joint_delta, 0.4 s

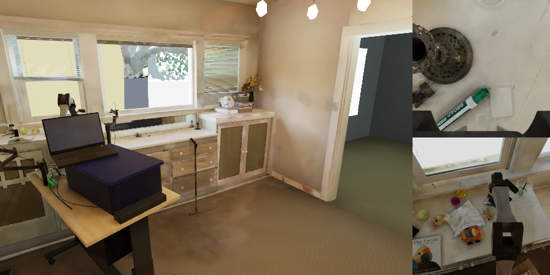R joints -31 132 114 -62 14 50, 396 -245 45, 2 -30 -96, -99 -13 2, 41. Camera -2247 705 617, 64 -72 -27, -75 -67 0

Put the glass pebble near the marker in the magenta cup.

R501507441560499501499
